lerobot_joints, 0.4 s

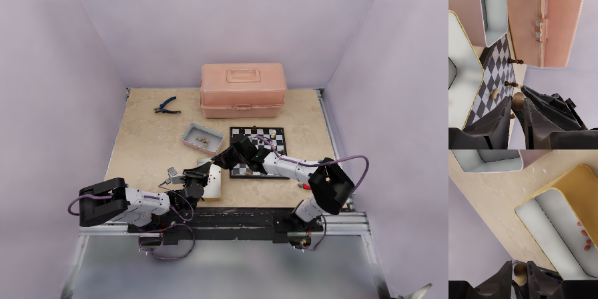R joints 47 88 50 -5 -7 97, 244 41 120, 40 61 -69, -57 -43 -71, 14. L joints -71 72 11 39 -63 -107, 218 77 123, 97 -13 -20, 19 -7 98, 14. Camera -161 12 962, 48 -1 -88, -1 -100 1
{"right_j1.pos": 47.5, "right_j2.pos": 87.7, "right_j3.pos": 50.2, "right_j4.pos": -5.2, "right_j5.pos": -6.6, "right_j6.pos": 97.1, "right_grip.pos": 16, "left_j1.pos": -71.2, "left_j2.pos": 72.4, "left_j3.pos": 11.1, "left_j4.pos": 38.6, "left_j5.pos": -62.5, "left_j6.pos": -107.1, "left_grip.pos": 15}

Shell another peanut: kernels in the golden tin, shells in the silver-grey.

{"right_j1.pos": 44.2, "right_j2.pos": 87.4, "right_j3.pos": 49.9, "right_j4.pos": -5.4, "right_j5.pos": -6.9, "right_j6.pos": 96.9, "right_grip.pos": 13, "left_j1.pos": -72.2, "left_j2.pos": 69.9, "left_j3.pos": 10.5, "left_j4.pos": 36.1, "left_j5.pos": -63.4, "left_j6.pos": -107.9, "left_grip.pos": 11}
